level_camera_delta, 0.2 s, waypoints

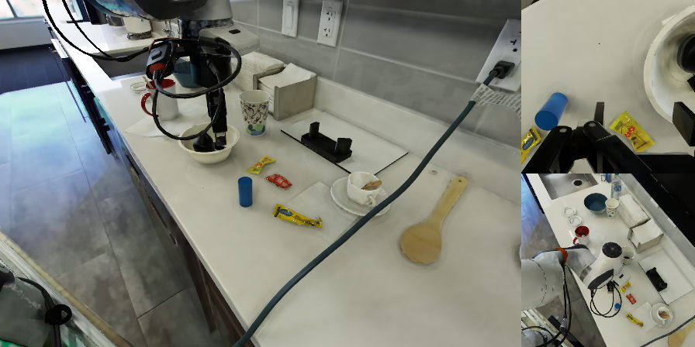R -88 282 474, 0 100 -2, -20 1 98, 63. Camera 393, 0 64 77, 100 0 0

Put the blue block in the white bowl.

R525502459501509499499
